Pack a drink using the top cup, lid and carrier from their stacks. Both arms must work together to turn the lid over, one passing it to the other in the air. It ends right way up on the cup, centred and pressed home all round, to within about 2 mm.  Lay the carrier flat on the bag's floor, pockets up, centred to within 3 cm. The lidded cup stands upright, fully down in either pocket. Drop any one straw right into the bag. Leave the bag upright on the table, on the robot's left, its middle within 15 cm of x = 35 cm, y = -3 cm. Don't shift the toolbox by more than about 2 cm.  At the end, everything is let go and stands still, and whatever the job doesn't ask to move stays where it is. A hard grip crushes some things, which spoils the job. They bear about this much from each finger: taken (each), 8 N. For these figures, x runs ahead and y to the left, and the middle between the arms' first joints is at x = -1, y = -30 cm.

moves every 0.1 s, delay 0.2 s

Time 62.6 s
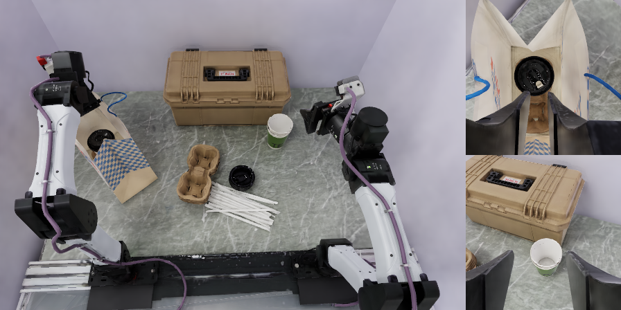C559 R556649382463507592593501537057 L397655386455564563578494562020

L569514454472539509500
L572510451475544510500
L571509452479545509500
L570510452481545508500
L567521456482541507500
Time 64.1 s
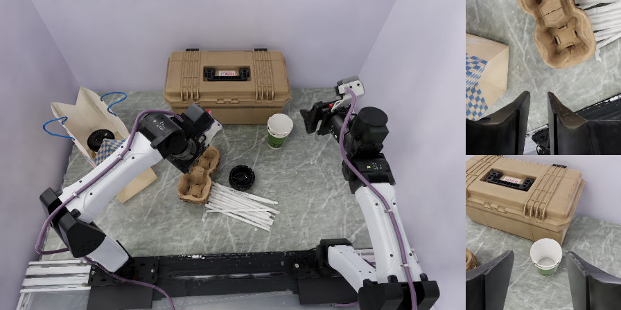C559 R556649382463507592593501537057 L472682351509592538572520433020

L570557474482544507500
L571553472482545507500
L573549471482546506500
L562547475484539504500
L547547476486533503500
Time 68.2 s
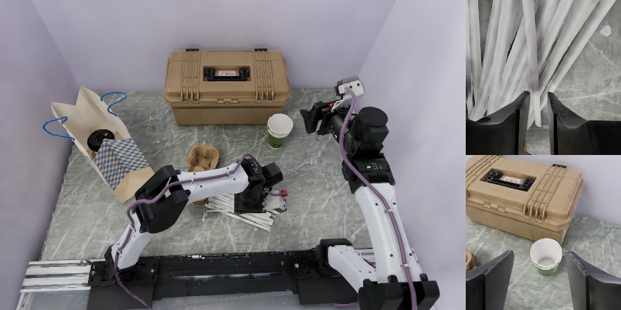C559 R556649382463507592593501537057 L509730339511599497498497400020

L502509502
L502507502
L501505501
L501501501
hold
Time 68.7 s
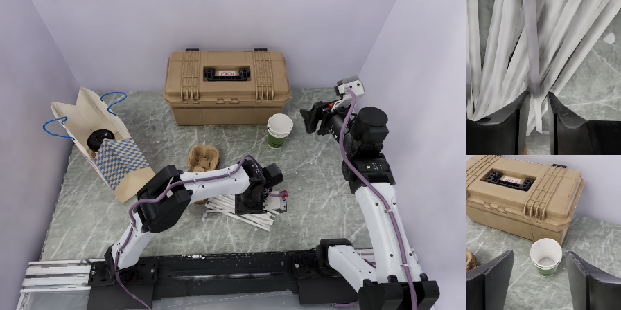C559 R556649382463507592593501537057 L510732339511599497498497400020

L501500501501499500488
L501500501501499500488
L500500500500499500491
hold
hold
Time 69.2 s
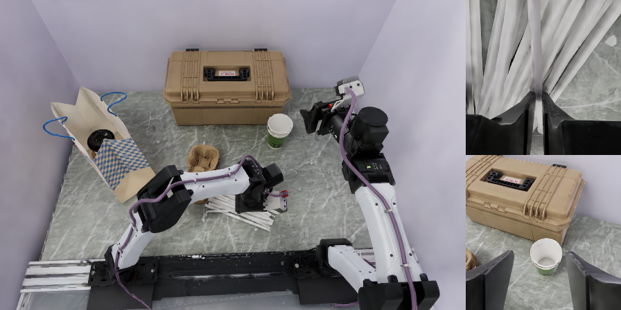C559 R556649382463507592593501537057 L510732339511599497498497400009

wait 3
L499498500
L499497500
L499486500
L499476500
L498456500501499500500
L499437502501498499500
L491421503507485495500
L481409504512472493500
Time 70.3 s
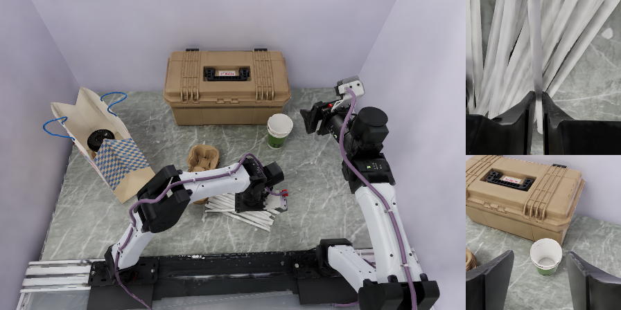C559 R556649382463507592593501537057 L510728339509599496499497400009

L469401505517461491500
L465396508519455489500
L461402513521452488500
L455410517521451488500
L447419521519456490500
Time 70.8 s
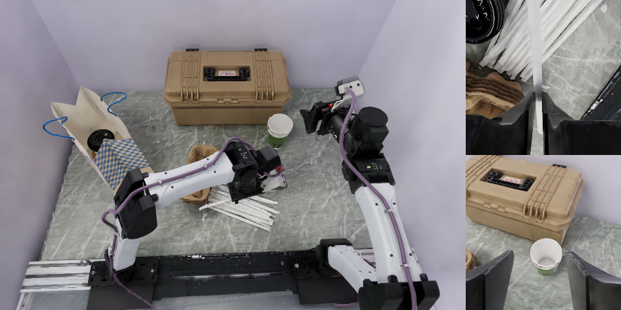C559 R556649382463507592593501537057 L503698340516597517536510407009

L441423524519462491500
L437425526518469492500
L434427526518473493500
L431429526518477493500
L429431526518478493500
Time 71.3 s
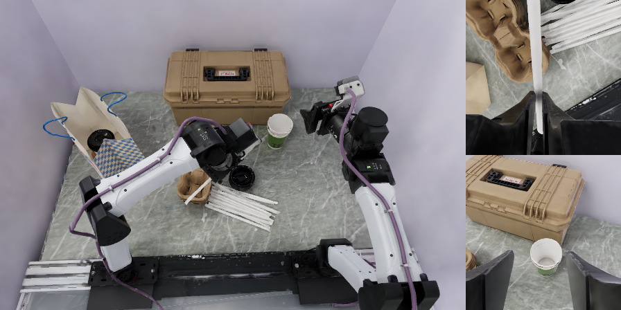C559 R556649382463507592593501537057 L485675348512590542573521435009

L427434526518480494500
L427435526519481494500
L427438526519482495500
L427439525519483496500
L427441524519484496500
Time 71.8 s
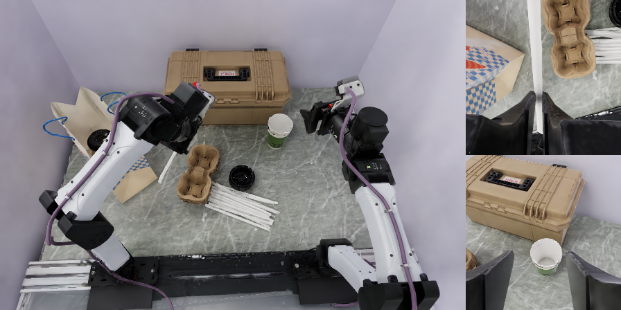C559 R556649382463507592593501537057 L461656359504581559590523462009

L428443523518484497500
L429447521518485497500
L433449521518486496500
L436460522516484495500
L439466526516482493500
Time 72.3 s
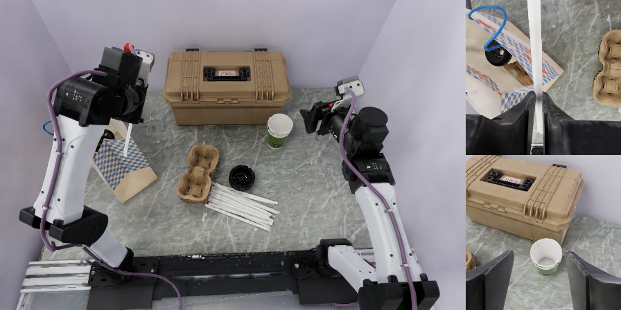C559 R556649382463507592593501537057 L432639369490568573597522492009

L441484528516476489500
L442497529517470486500
L451514525516470485500
L461518519519473486500
L478519513520482490500
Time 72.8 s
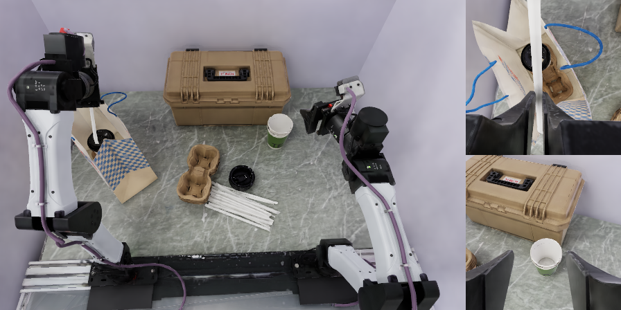C559 R556649382463507592593501537057 L406642377470566569595513528009

L489516509521490495500
L495508510521495498500
L497504511519497500500
L496494512518498500500
L496488511516498501500
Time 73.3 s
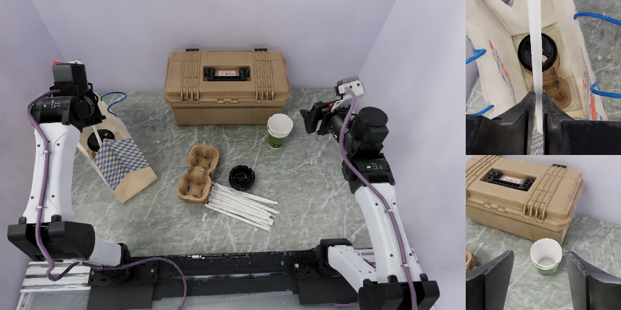C559 R556649382463507592593501537057 L402662377466566567591504542009

L496480509514498501500
L497476507513498501500
L497475504512498501500
L497477502510499501500
L497478501509499501500
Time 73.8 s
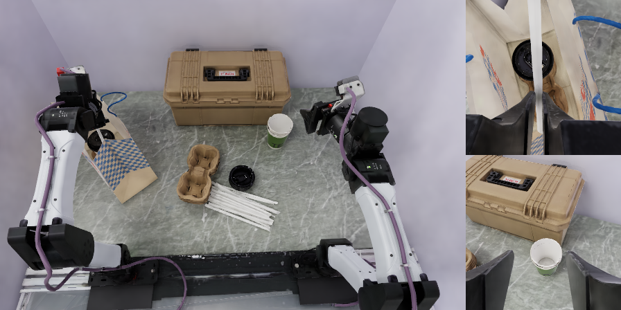C559 R556649382463507592593501537057 L402665380465562570590502543009

L497479500509499501500
L497481500508499501500
L497485500506499501500
L498494501
L499500502
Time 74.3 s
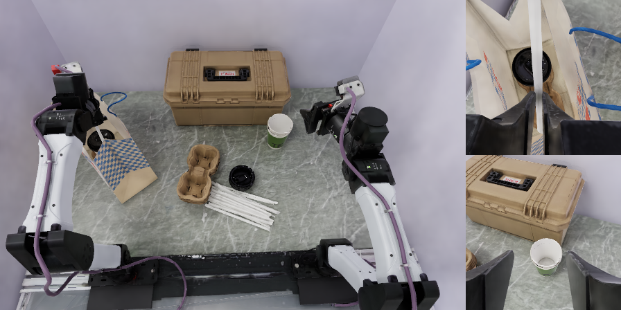C559 R556649382463507592593501537057 L401660380465556575590499543009

L499503501
L499503501
L499503501
L499503501
L500503501
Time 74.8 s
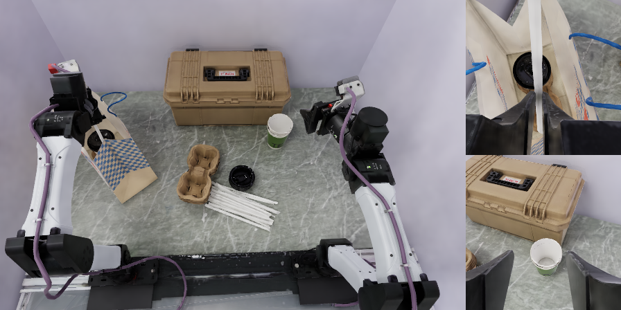C559 R556649382463507592593501537057 L401659380464555575590499544009

L500503501
L500503501
L500502501
hold
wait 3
L500499499500500500531
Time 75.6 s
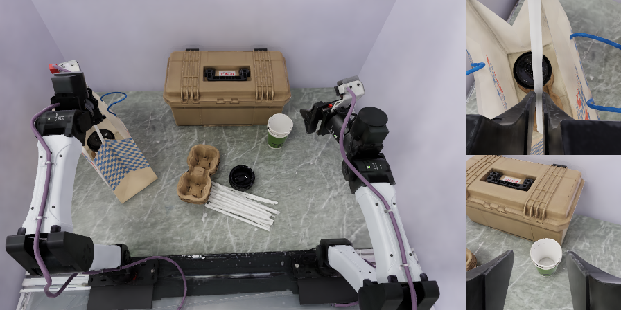C559 R556649382463507592593501537057 L401660380464556575590500544009

L500499499500500500531
L500499499500500500524
hold
L501494498
L502489496
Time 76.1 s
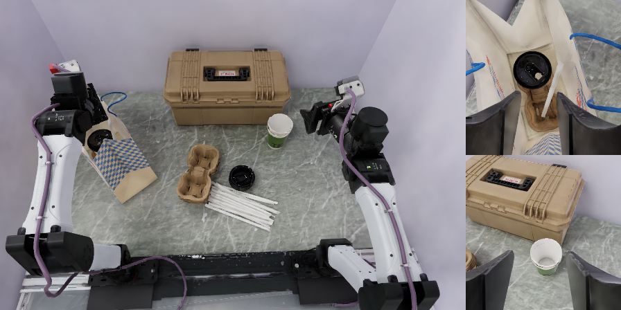C559 R556649382463507592593501537057 L401660380464556575590500544039

L504476491
L506467487
L512465477501500501510
L517468467502500502510
L521478461502500502515
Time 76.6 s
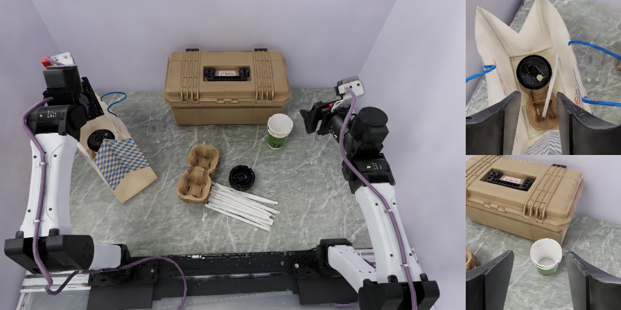C559 R556649382463507592593501537057 L401649378463552577590499544042

L519478457505500502509
L512478463506498502509
L507483471506498502500
L503494483502498501500
L501501492
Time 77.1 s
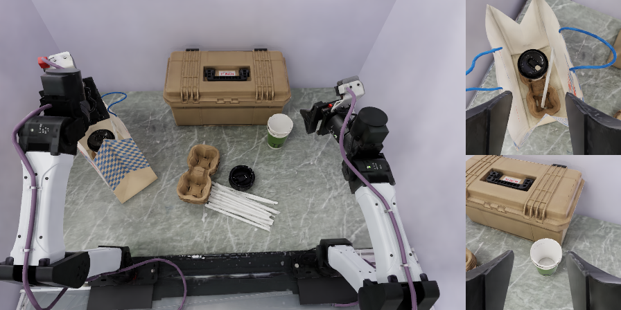C559 R556649382463507592593501537057 L408640367463546580590499543059

L501504495
L502504496
L502503497
L502503497
L502503497
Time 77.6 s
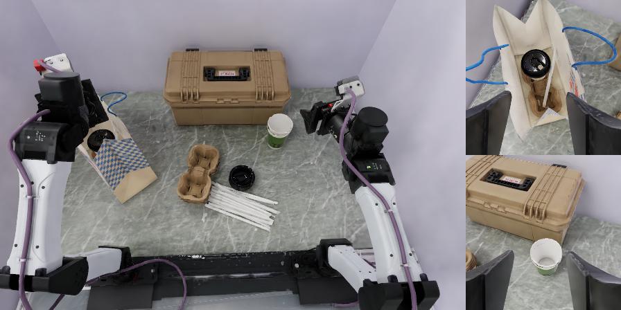C559 R556649382463507592593501537057 L408640365461546580590500544059

L502502498
L501502498
L501502498
hold
hold
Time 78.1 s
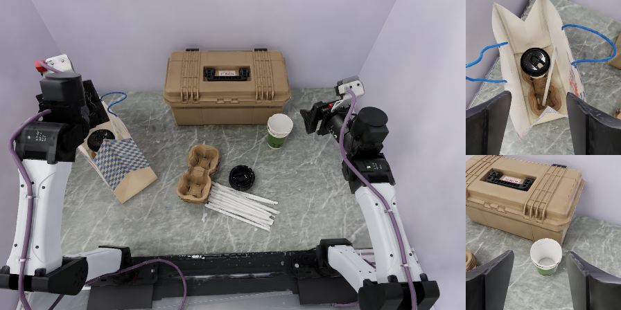C559 R556649382463507592593501537057 L408640365461547580590500544059

hold
hold
hold
hold
hold
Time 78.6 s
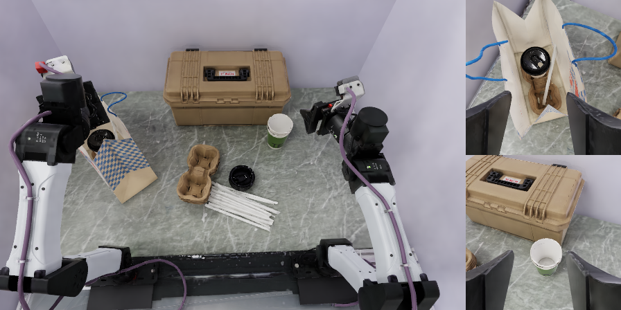C559 R556649382463507592593501537057 L408641364461547580590500544059

hold
hold
hold
hold
hold
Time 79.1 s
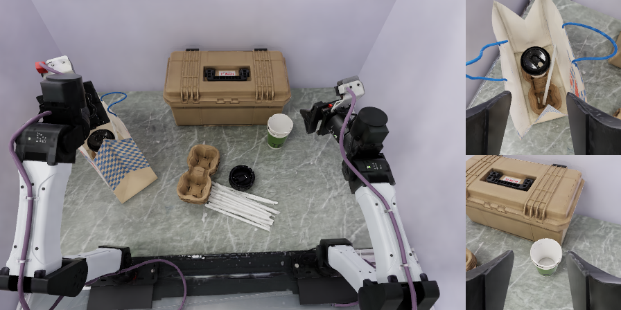C559 R556649382463507592593501537057 L408641364461547580590500544059

hold
hold
hold
hold
hold
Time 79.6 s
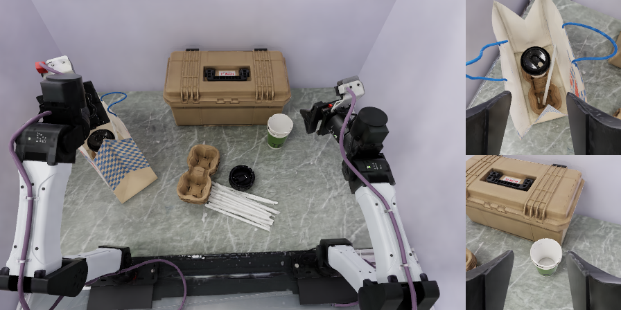C559 R556649382463507592593501537057 L408641364461547580590500544059

done
